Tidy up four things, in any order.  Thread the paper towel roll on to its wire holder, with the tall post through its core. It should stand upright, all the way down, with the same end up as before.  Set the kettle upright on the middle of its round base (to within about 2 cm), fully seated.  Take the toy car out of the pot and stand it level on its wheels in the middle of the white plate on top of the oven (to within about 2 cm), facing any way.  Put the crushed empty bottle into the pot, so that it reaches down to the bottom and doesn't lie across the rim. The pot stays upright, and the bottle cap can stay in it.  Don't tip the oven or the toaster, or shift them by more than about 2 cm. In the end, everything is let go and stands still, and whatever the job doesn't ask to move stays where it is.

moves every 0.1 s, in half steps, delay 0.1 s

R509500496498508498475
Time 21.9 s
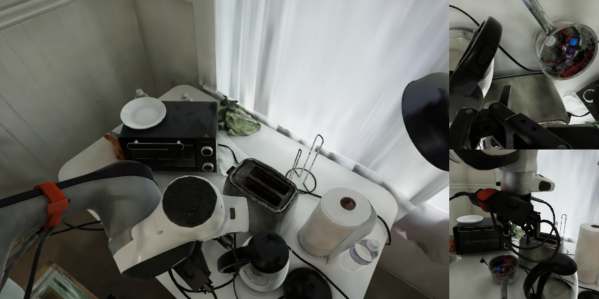C552 R489660315502596529425483563089e398557228

R519502491498516498475
R536504484493530495478
R553506476490542492488
R562506473488548490500
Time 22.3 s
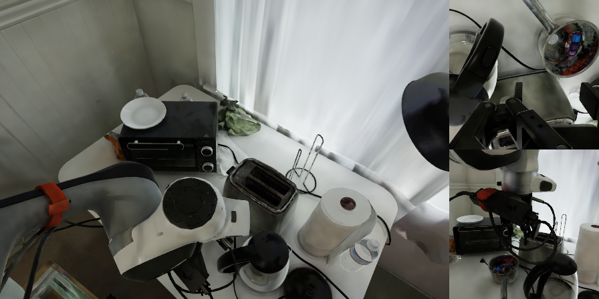C552 R491660313505596528430483570064e398557229

R566508470486550490500
R568508470486550490500
R570506471486552490500
R555504480488538492500
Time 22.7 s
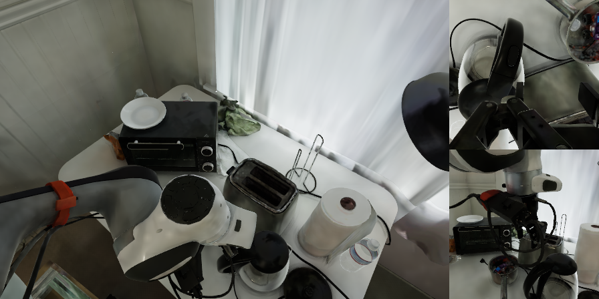C552 R498661309514597521449489585063e397555235

R552502483490534492500
R550502485490532492500
R550500483490532492500
R541500489493524493500
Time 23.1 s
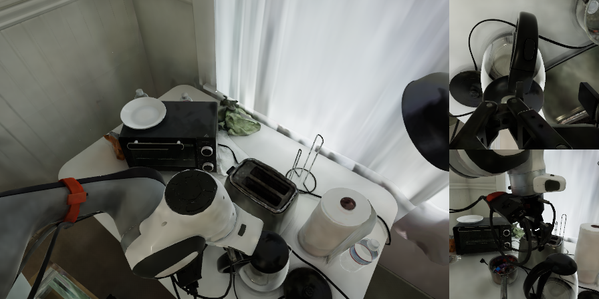C552 R504662306520597514465494593063e398554240

R537500491493520495500
R535498492493518495500
R535498490493518495500
R535498490493518495500
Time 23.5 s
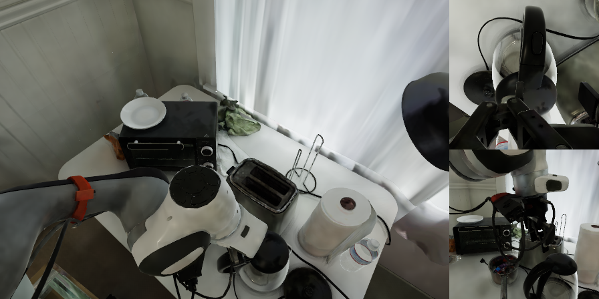C552 R507662305522597510475496597063e399554243

R535498490493518495500
R535498492493518493500
R530498495495512495500
R524498496495508495500
